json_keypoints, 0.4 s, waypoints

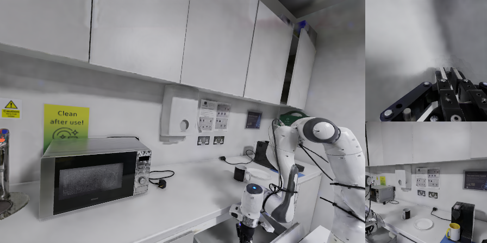R 278 294 -168, 8 -9 -99, -95 30 -10, 12. Camera -119 965 501, 86 -50 -10, -49 -86 12
{"arm": {"points": [269.3, 304.8, -48.9, 293.6, 289.3, -166.5, 263.2, 298.9, -169.7]}}

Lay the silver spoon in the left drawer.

{"arm": {"points": [266.8, 309.7, -63.8, 284.8, 298.9, -182.4, 265.6, 305.0, -184.2]}}
